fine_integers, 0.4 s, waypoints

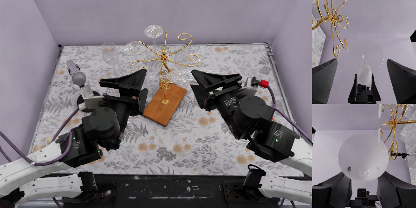R 226 -75 415, 93 36 0, 0 0 -100, 46. L 217 79 411, 98 -21 0, 0 -1 100, 89. Camera -169 26 934, 52 2 -86, 0 -100 -3
22611,-7456,41460,-13577,9301,-9294,4632,21655,7922,41148,13059,10504,10560,8913

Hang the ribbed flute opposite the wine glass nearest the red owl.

22611,-7455,41460,-13586,9307,-9296,3403,23203,8226,41887,12761,10658,10778,8980
